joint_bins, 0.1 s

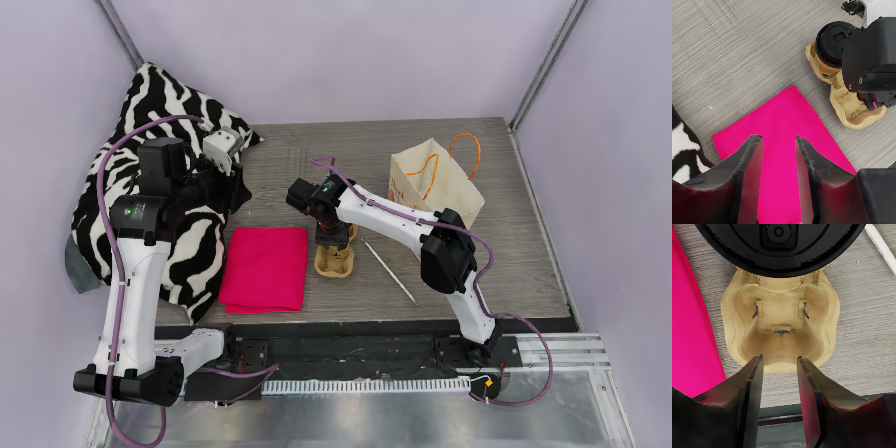R joints 56 122 111 -73 17 65, 253 36 111, 29 -7 -95, -17 -99 2, 24. L joints -6 64 86 -59 24 16, 267 215 341, 68 -49 -54, -58 -81 1, 24. Camera -170 9 952, 50 2 -87, -1 -100 -3

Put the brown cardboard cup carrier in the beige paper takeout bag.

128 127 125 131 127 128 71 128 128 128 128 128 128 69
